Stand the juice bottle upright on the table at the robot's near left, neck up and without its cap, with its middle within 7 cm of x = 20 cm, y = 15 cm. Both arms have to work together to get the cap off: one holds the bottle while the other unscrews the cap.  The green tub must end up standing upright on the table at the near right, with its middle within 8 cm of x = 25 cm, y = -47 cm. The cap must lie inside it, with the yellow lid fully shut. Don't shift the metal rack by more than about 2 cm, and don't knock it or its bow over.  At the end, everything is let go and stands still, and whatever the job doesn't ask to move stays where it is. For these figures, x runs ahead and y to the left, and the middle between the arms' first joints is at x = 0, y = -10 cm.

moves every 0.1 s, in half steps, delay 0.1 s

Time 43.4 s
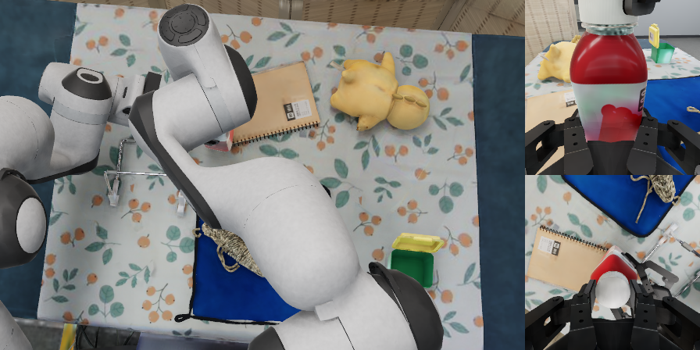C576 R480786352504600500416503446038e524685248 L480812352593534483482499402048e407701286

R496502502
R498502502
R498502502
R498502502
R498502502498454500490
R498500502496408500490
R498500502494368502490
R498500502492348502490
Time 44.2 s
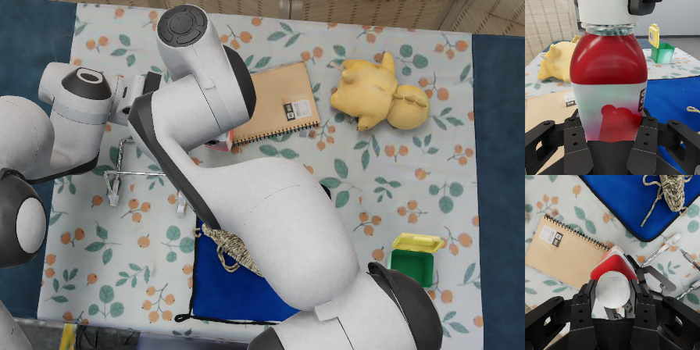C576 R479786352505600500431503428038e524685248 L480812352593534483482499402048e407701286

R498498502492340502490
R498498500492340502490
R498498500492380502490
R498496498492378502490
R498496498492368500490
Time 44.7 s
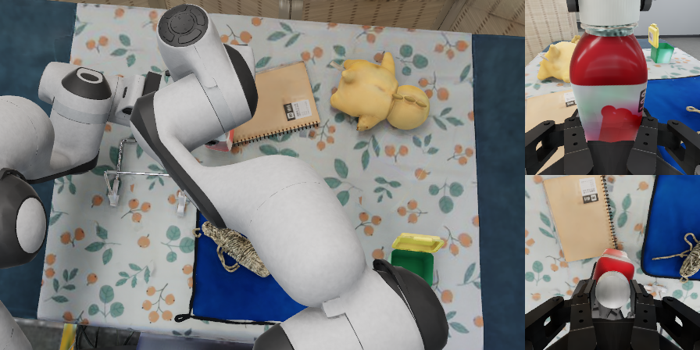C576 R479785353504600500512500401038e525685249 L480812352592534483482499402048e407701286

R498496496492350500490
R498494496490342500490
R500496494490338500490
R504500492490334498490
R506504492488338499490
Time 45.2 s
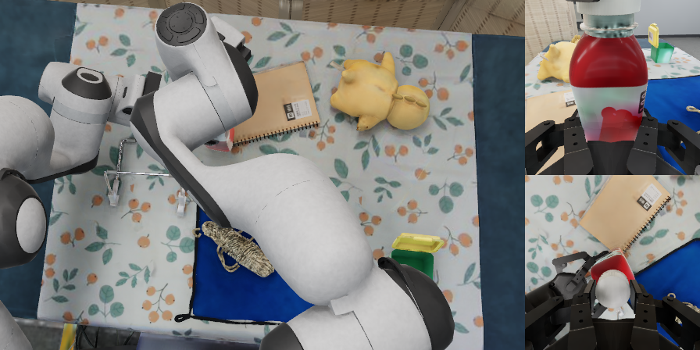C576 R478784354504600502585498448038e527685250 L480812352592534483482499402048e407701285

R506504492490380498490
R506502492490378498490
R506492492492414498490
R506482492492442498490
R508472492494470498490
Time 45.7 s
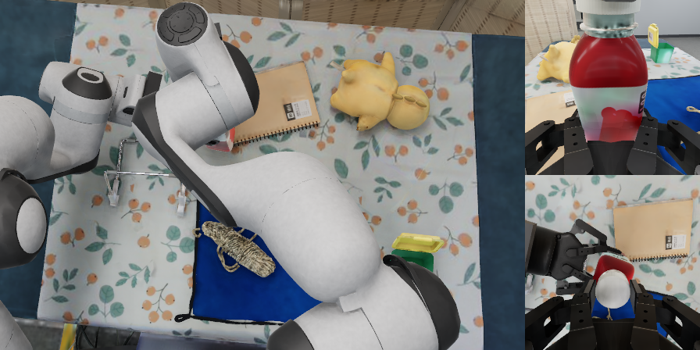C576 R478783354503600502598497521038e529685250 L481812352592534483481500402048e407701285

R506464492494482496490
R506468492494488498490 L500504496
R506472492496492498490 L498508496
R506478492496492498490 L498512496
R506480492496494498490 L498512496
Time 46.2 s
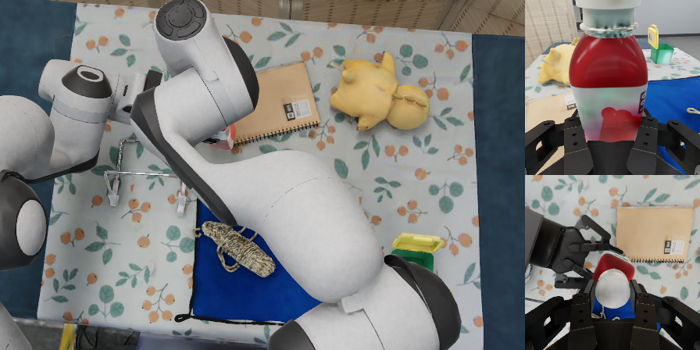C576 R478782354503600501597496525038e529685250 L481811352592534482481501402048e407700285

R506480492496494498490 L498510496
R506480492496494498490 L498510498
R506480494498494498490 L498508502
R508486494 L498506504
R510494494 L496504508
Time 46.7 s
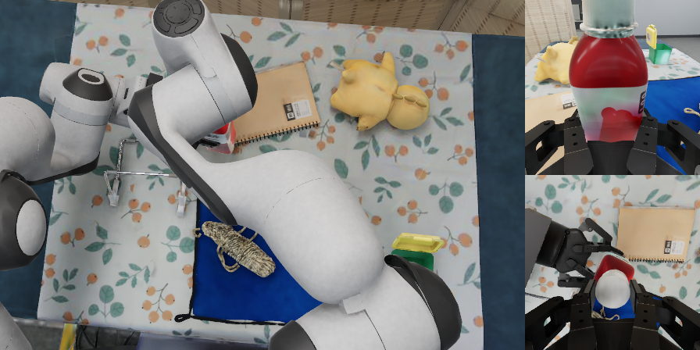C576 R478780353503600500596497528038e529685250 L481812351592534482481499402048e407700285

R510498494 L496502510
R508500494 L496502510
R504500494 L496502508
R502500496 L498502508
R502500496 L498502508
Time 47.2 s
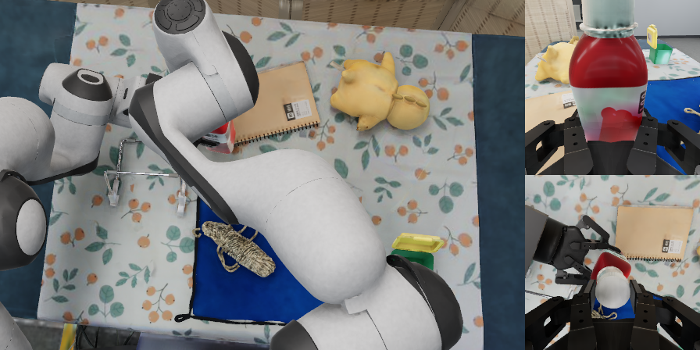C576 R479779353504600499596496529038e530685250 L481812351592534482482499402047e407700285

R502500496 L500502506
R502500496 L500502504
R502500496
hold
hold
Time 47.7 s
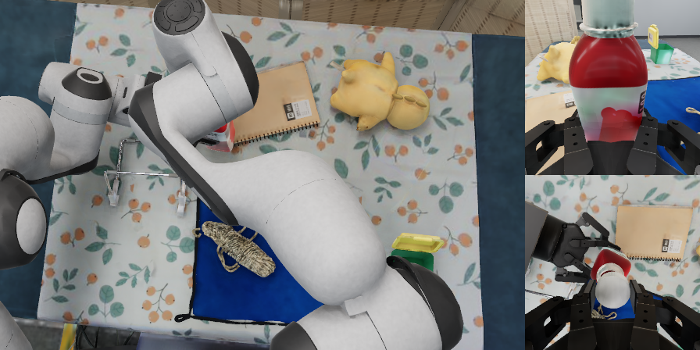C576 R479779353505600499596496529038e530685250 L481812352593534483482499402047e407701285

hold
hold
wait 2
R523492487 L492500502
R547484472 L484498505
R547482472 L484498505
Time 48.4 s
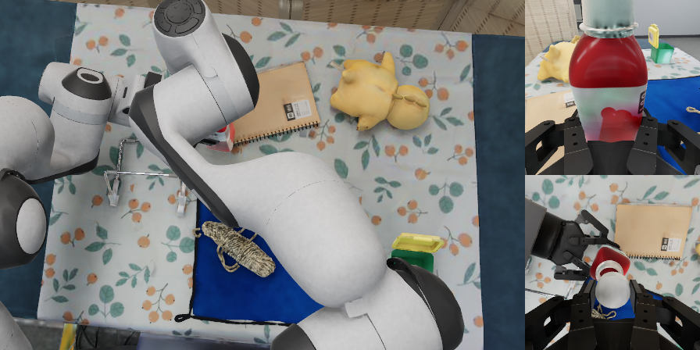C576 R481779351506600499596495528038e530684248 L480812352593534483482499402047e407700285

R556486457500504504490 L486478501
R560492447500506506490 L492458494
R558500445500506508490 L496446490
R563506439502508508490 L497424486
R567510437502508508490 L499408480
